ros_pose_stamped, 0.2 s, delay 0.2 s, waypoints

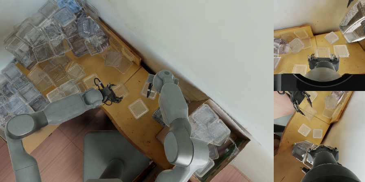R 549 -323 236, 8 -8 -99, 95 -29 10, 0. L 545 -71 112, 27 -41 -87, -85 -53 -1, 85. Camera 346 -172 1479, 14 -1 -99, -2 -100 0
right_pose: {position: {x: 0.5490, y: -0.3234, z: 0.2363}, orientation: {x: 0.803, y: 0.593, z: 0.009, w: 0.057}}
right_gripper: {position: 0.0000}
left_pose: {position: {x: 0.5446, y: -0.0713, z: 0.1118}, orientation: {x: 0.845, y: -0.470, z: 0.224, w: 0.120}}
left_gripper: {position: 0.0850}

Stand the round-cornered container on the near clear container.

right_pose: {position: {x: 0.5494, y: -0.3231, z: 0.2365}, orientation: {x: 0.803, y: 0.593, z: 0.009, w: 0.057}}
left_pose: {position: {x: 0.4990, y: -0.1209, z: 0.1265}, orientation: {x: 0.841, y: -0.476, z: 0.224, w: 0.129}}
left_gripper: {position: 0.0824}
